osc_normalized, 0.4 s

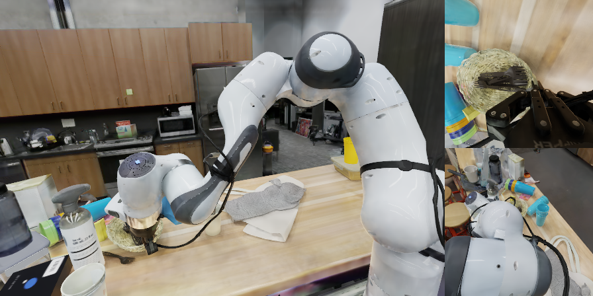R 552 -327 45, 12 -43 -90, -24 86 -45, 5. Camera 444 220 470, -26 -93 -27, -95 29 -8

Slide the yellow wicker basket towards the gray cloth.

[-0.196, 0.183, 0.026, 0.000, 0.000, 0.000, 1.00]
